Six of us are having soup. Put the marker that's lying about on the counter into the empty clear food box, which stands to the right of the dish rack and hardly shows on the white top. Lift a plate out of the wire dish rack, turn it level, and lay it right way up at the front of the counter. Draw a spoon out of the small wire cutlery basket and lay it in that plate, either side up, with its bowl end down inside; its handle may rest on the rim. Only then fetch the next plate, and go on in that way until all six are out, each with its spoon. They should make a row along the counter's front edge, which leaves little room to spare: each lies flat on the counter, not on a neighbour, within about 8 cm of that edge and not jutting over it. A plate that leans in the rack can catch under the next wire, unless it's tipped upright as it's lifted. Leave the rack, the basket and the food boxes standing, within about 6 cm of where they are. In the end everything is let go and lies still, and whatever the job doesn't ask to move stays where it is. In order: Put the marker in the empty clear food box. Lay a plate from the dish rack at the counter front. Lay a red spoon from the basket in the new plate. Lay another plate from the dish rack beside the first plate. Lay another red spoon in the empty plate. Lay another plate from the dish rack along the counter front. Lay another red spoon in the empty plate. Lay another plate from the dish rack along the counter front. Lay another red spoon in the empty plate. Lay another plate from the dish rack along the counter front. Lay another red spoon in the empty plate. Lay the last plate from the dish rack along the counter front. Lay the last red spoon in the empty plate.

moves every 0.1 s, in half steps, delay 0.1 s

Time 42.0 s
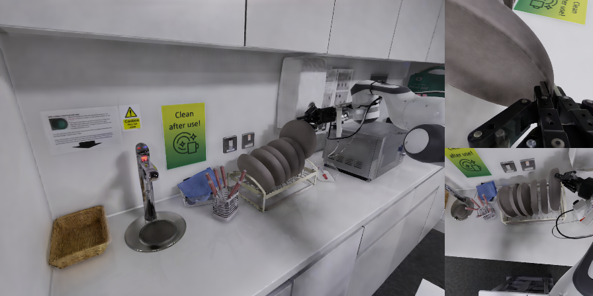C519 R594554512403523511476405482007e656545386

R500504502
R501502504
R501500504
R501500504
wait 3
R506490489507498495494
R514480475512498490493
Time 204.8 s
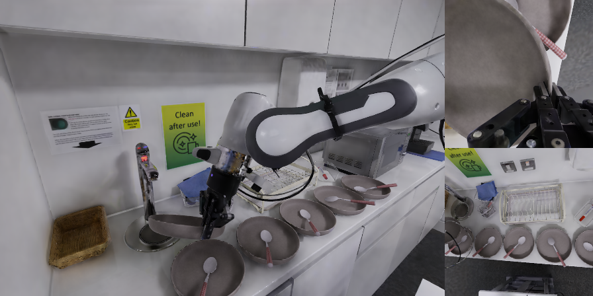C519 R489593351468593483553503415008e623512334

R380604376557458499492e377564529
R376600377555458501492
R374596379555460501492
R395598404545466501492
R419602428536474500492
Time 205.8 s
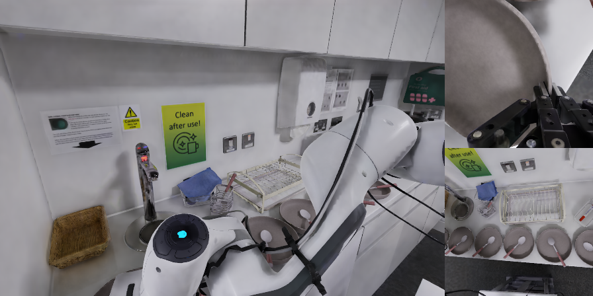C519 R466632324474595520576533444008e592531336

R485518484503492508492
R487516482503492506492
R488516480503492504492
R490514479501492504492
R490514479501492504492
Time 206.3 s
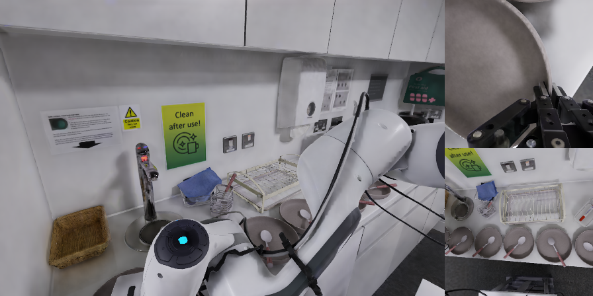C519 R465634325473594521576534445008e591532336

R490512479501492504492
R490512479501492504492
R493512481501492504492
R495510485
R498506490
R501502496
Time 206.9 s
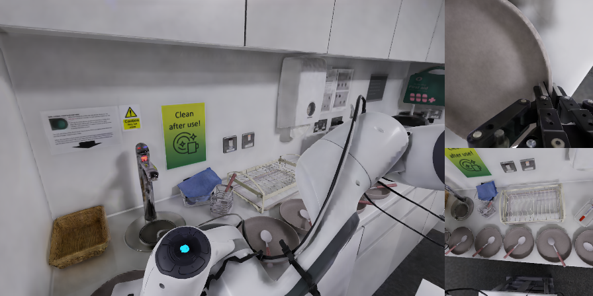C519 R464635323471593521577536447008e590533336

R503502495
R504502497
R504502497
R504502497
R504502497
R504502499
R504502499
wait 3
R504500499500500498521
R504500499500500498521
R504500499500500498520
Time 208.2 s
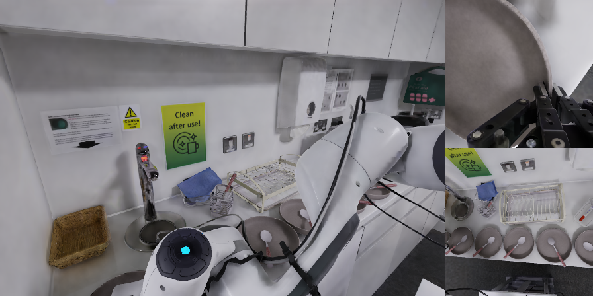C519 R464635322471593521577536448013e590533336

R499496504500502500511
R501498504
R503498504
R503498504
R503498504
R503498504
R503498504
R501498504
R501498504
R508480501
R513460496
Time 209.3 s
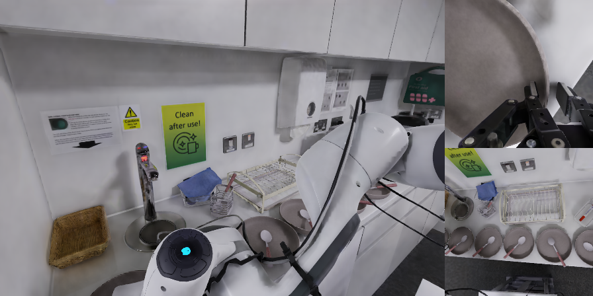C519 R464635322470593520577536447029e590532336

R524428496497516505500
R532398497494528511500
R543388537491546518500
R553392574490558522500
R564402613486570527500
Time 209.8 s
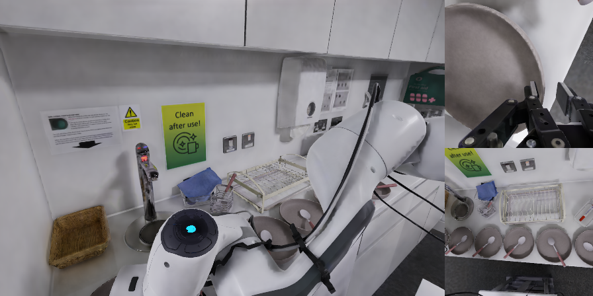C519 R467626322471594519566534433029e596527335

R567412635483576531500
R569418645481580534500
R569422647482582536500
R567422645482582536500
R566422641482582536500
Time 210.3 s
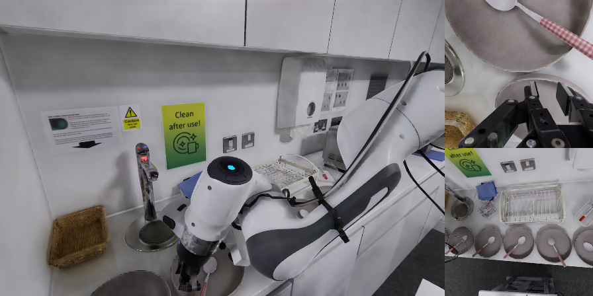C519 R478614348467592522518529406029e610517334

R566424641482584536500
R564426641482584536500
R562430640482582536500
R560434640482582536500
R560438640482582536500
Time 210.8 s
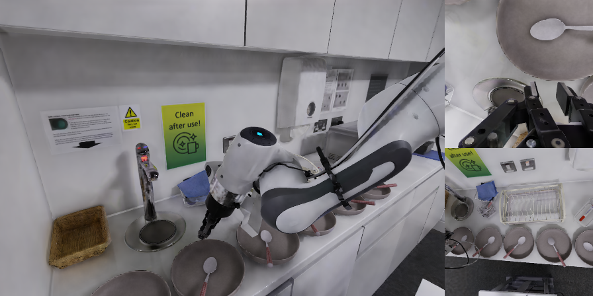C519 R490605376465589528461513409029e620512331

R558440640482582536500
R556444641482582536500
R554446641482582536500
R550448642481582534500
R547450644481582534500
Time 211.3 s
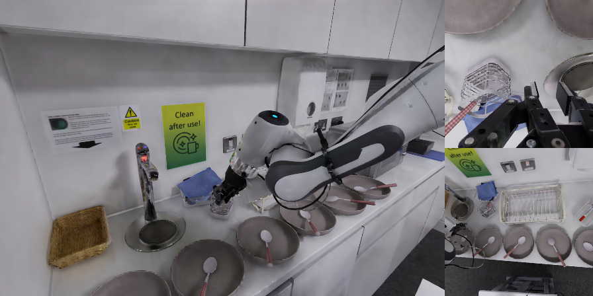C519 R503599405466587535418490444029e625510332

R543450647481582534500
R539456650479582534500
R535464650479580532500
R533472651479578530500
R518486633482564525500
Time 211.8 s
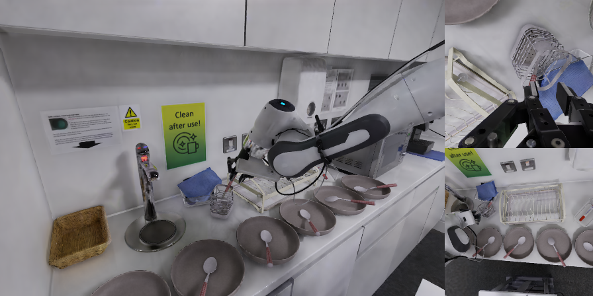C519 R515593432470586541405468498029e626511337

R505498615485550521500
R484516584490532514500
R470528564495518509500
R468520540499508504500e467526534
R470504529e473518519
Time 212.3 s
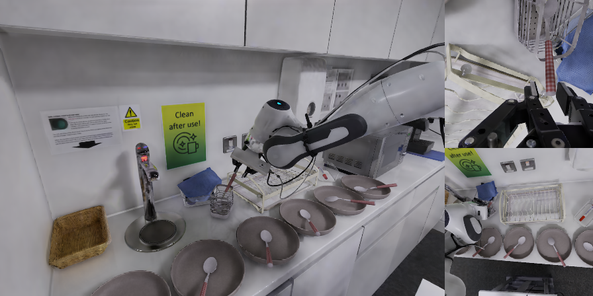C519 R519597448473587541413460528029e623515346

R473488519
R476478512505498503500
R479476510505498503500
R482478511505498503500
R485484509
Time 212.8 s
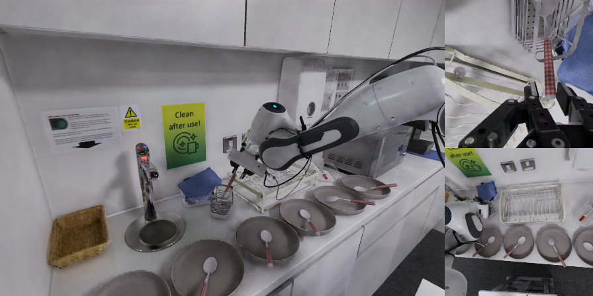C519 R517599450473587541413459529029e621517348

R489492506
R493498505
R497502505
hold
hold
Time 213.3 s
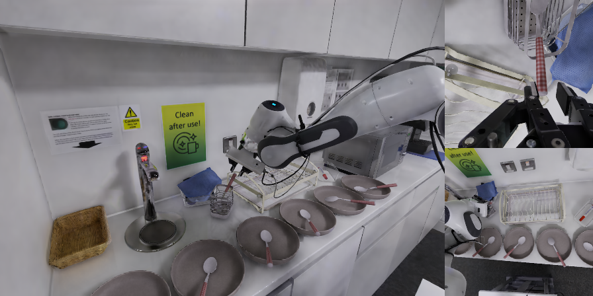C519 R516597451472586542413458528029e620517348

hold
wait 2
R497512507
R492528513
R486550523500498498500
R481566532
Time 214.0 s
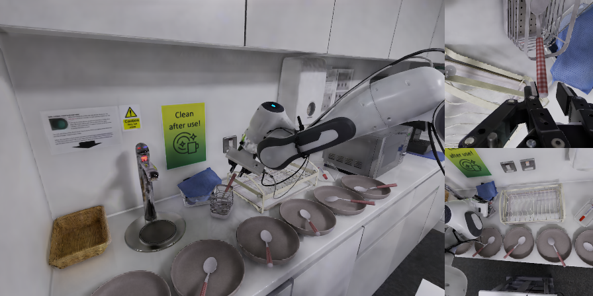C519 R515599452472586542414458528029e619518349

R479560534
R481550532
R486528523
R490510514
R495498507
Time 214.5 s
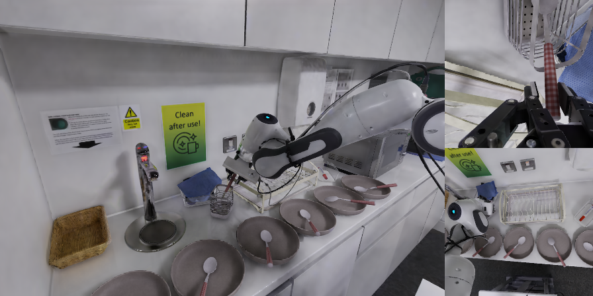C519 R513609456472587541413459528029e615523355

R499494504
R502496502502500498471
R504500501500500498471
R504502499498500498474
R504504499498502498483
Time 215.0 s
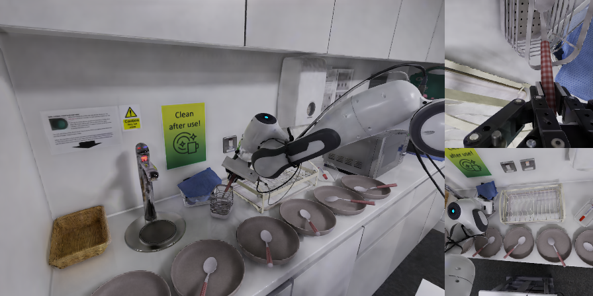C519 R512608457472586542413459526016e615523355

R506488497501502494485
R505472495507502491485
R507446491513502484485
R508424485519502479490
R508404476522504474490
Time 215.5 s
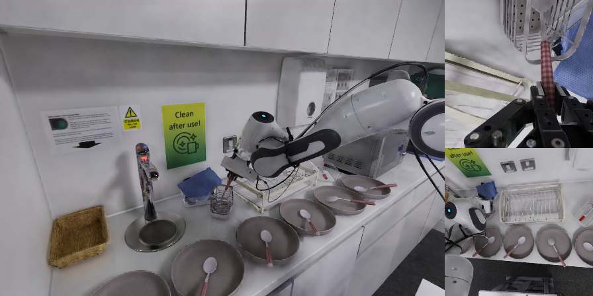C519 R512605458476586546411462524015e614523354

R511392472524504474490
R513386471526504473490
R516386473526504473490
R515382479519504479490
R513378484513504484490
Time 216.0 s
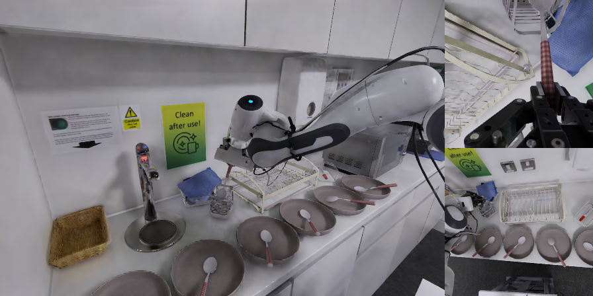C519 R511586454490580559405474518015e614520347

R512396490507504491490
R513416494503502493490
R511452494
R509478494
R507494491497496496490
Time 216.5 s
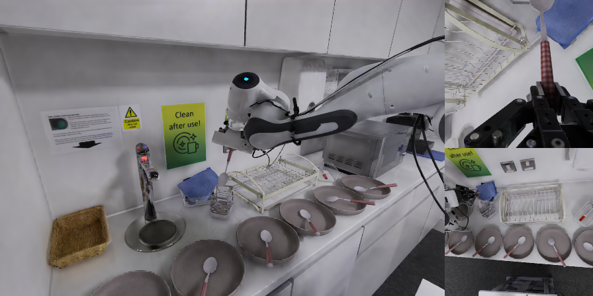C519 R512569454494576564405476520015e614518344

R506500489495496497490
R506500489495496497490
R506500489495496497490
R506500489
R505500491
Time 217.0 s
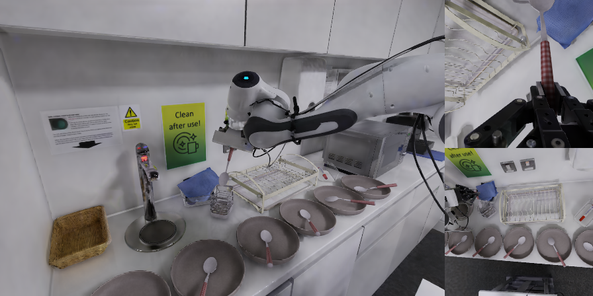C519 R512569454495577564404477519015e614518344

R505498491
R503498493
R503500495
R502502498
R502504498
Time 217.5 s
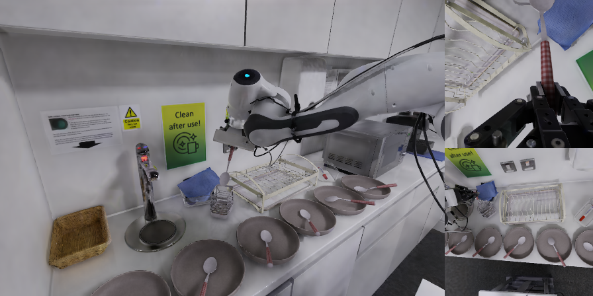C519 R513568453494578563404478519015e615518343

R502504498
R502504498
hold
hold
hold
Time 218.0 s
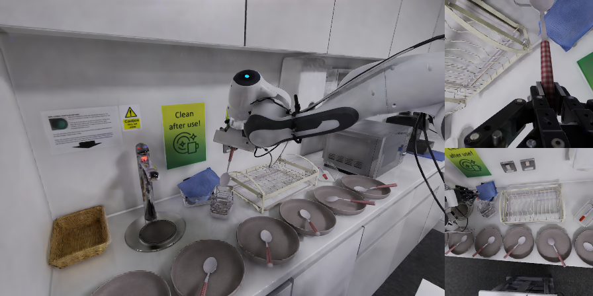C519 R513569453495578563404478519015e615517343

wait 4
R497500484494502501490
R496500466486502502490
R487508423472504505490
R481512388460504505490
R462528360450504506490
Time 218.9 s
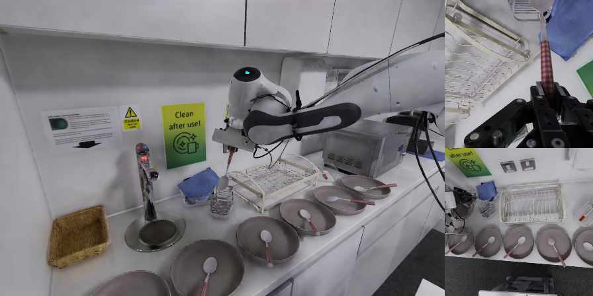C519 R512571446494583555405478522015e615517342

R446540349446506505490
R430554349446506505490
R415564358448506507490
R401576367450508506490
R392586374450510506490
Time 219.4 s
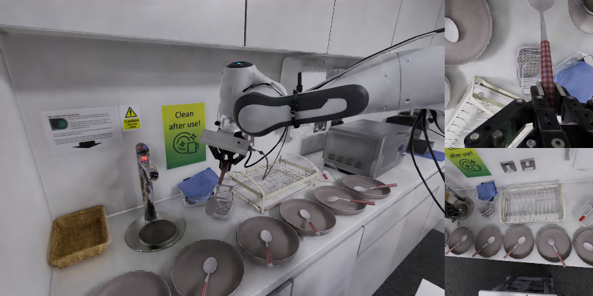C519 R502579415490596525406483531015e614517340

R384592379452510506490
R381594382452512506490
R377594385454512506490
R375594385454512506490
R373596385454512504490
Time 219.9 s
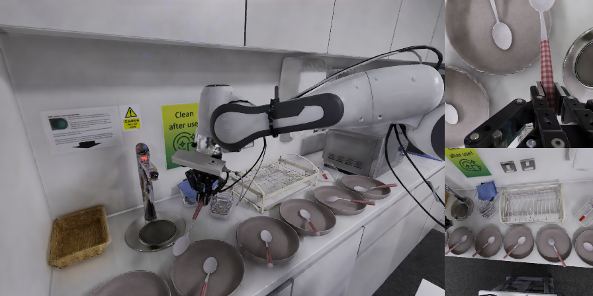C519 R485595389486599495408489538015e604524344

R372596388456512503490
R373596394458512503490
R374596400460510505490
R394592426468510503490
R413590452476510504490
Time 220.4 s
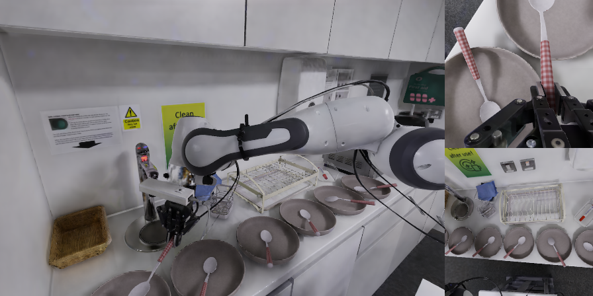C519 R466612365484594470409498542015e592537348

R438582480486510502490e448574503
R455574497492510503490e460558501
R467560508496508503490
R473550511
R478536512
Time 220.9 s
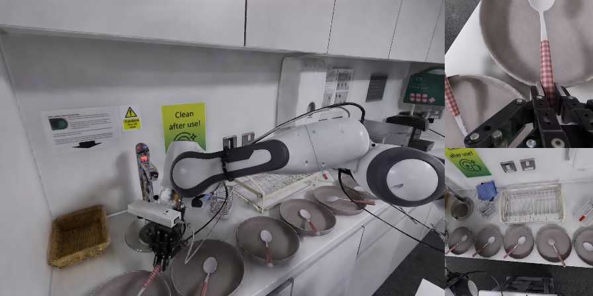C519 R459624359482591462410501544015e585546350

R480526512
R480520512
R480516512
R481516509
R487512504
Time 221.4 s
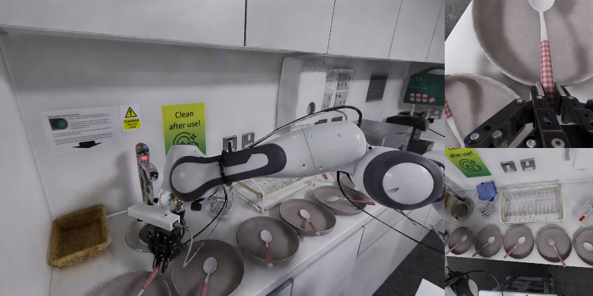C519 R458627360481591462411501545015e584547350

R490508502
R496502503
hold
R502496502
R504496499
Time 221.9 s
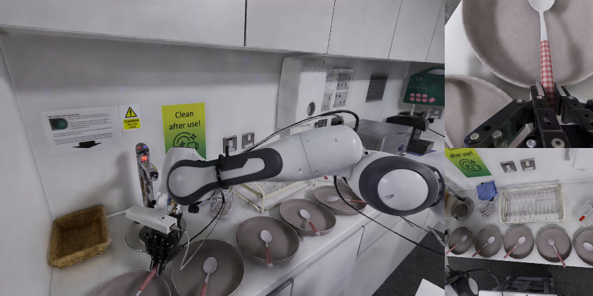C519 R456628361481591463411500546015e583550349

R504498499
R506500497
R506500497
R506500497
R506500497
R506500497
R506500497500500498514
R506500497500500498512
R506500497500500498512
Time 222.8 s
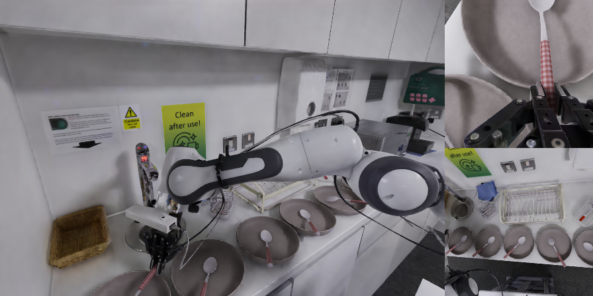C519 R456628361480591463411499546019e583550349

R506500497
R506500497
R506498499
R504498499
R504498499
R502496500
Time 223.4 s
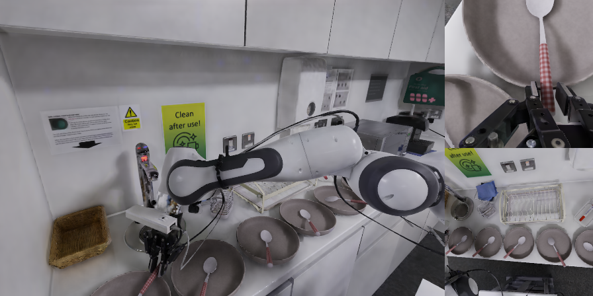C519 R456628361481591463411500546028e583549349

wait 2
R503476504
R505456507
R523410506500500500540
R539372506500502500540
R568350493500502500540
R592348479500502500540
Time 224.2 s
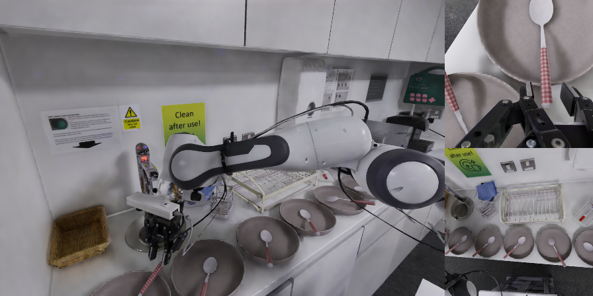C519 R459616361481591463410500545043e586544348

R591380475500502498540
R583416476501504496532
R556460484499504496524
R533492490500504498515
R513510496498504498507
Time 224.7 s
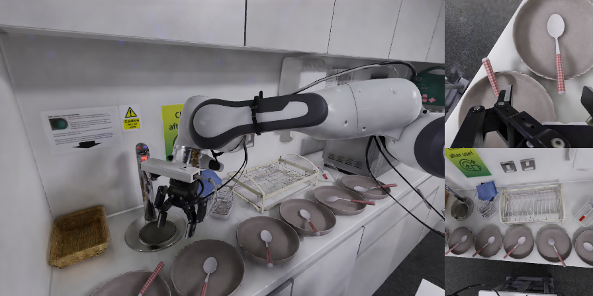C519 R472594358481591463410500544085e598528344

R502512500
R494508501
R492502503
R490500504
R490500504
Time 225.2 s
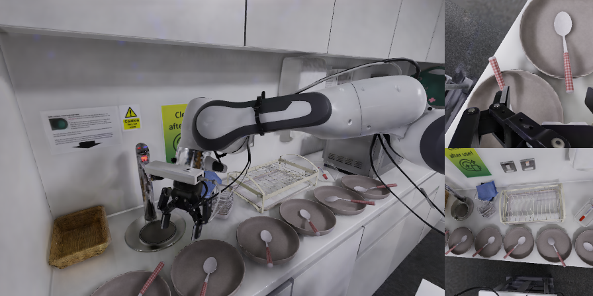C519 R474596357483591462411502545088e600527344

R490500502
R494502499
R496502499
hold
hold
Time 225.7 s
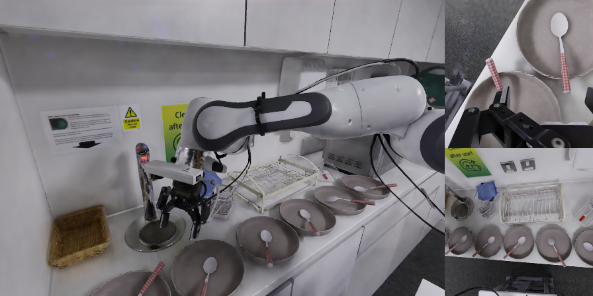C519 R473596357481591462411500546088e600527344

hold
hold
hold
hold
hold
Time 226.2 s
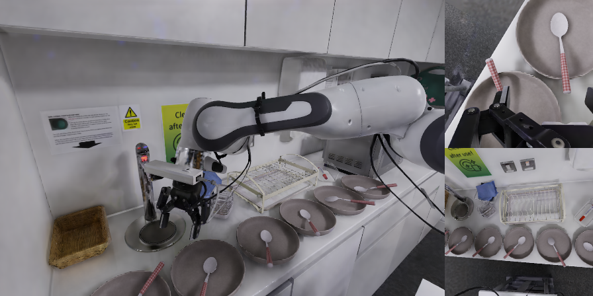C519 R473596357481591462411500546088e600527344

hold
hold
hold
hold
hold
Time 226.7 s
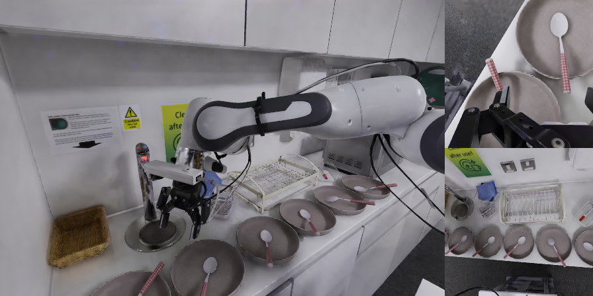C519 R473596357481591462411500546088e600527344

hold
hold
hold
hold
hold
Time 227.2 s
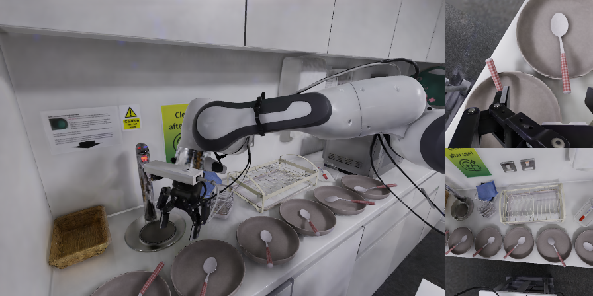C519 R473596357481591462411500546088e600527344

done
